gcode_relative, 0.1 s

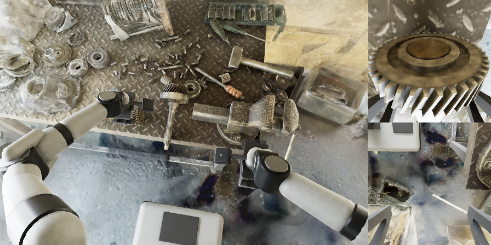R 301 -184 199, -2 1 -100, 100 0 -2, 89. L 468 252 49, 0 0 -100, -99 -13 1, 74. Camera 124 -19 1000, 34 5 -94, 15 -99 0

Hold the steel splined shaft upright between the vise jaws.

T2 G91 G1 X0.0 Y0.3 Z-2.2 A0.0 B0.0 C0.0 S74.6
